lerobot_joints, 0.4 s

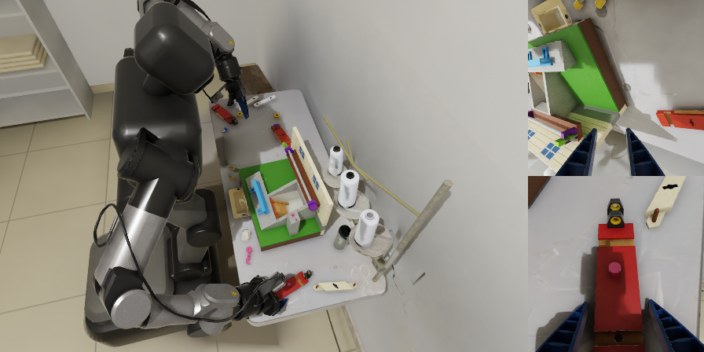R joints 35 -53 6 -100 67 -13 12, 236 -384 15, 67 22 -70, 31 -95 0, 57. L joints -10 108 -45 -115 -26 -34 136, 268 287 191, 18 -60 -78, 30 79 -54, 26. Camera 115 -677 1085, 14 58 -80, 97 -23 0
{"right_j1.pos": 34.9, "right_j2.pos": -52.9, "right_j3.pos": 5.6, "right_j4.pos": -99.6, "right_j5.pos": 66.6, "right_j6.pos": -12.9, "right_j7.pos": 12.1, "right_grip.pos": 57, "left_j1.pos": -10.3, "left_j2.pos": 107.9, "left_j3.pos": -45.3, "left_j4.pos": -115.3, "left_j5.pos": -26.2, "left_j6.pos": -33.8, "left_j7.pos": 136.5, "left_grip.pos": 26}

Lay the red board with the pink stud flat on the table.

{"right_j1.pos": 34.4, "right_j2.pos": -53.2, "right_j3.pos": 6.6, "right_j4.pos": -99.6, "right_j5.pos": 66.9, "right_j6.pos": -11.7, "right_j7.pos": 13.0, "right_grip.pos": 15, "left_j1.pos": -10.3, "left_j2.pos": 107.9, "left_j3.pos": -45.3, "left_j4.pos": -115.3, "left_j5.pos": -26.2, "left_j6.pos": -33.8, "left_j7.pos": 136.5, "left_grip.pos": 26}
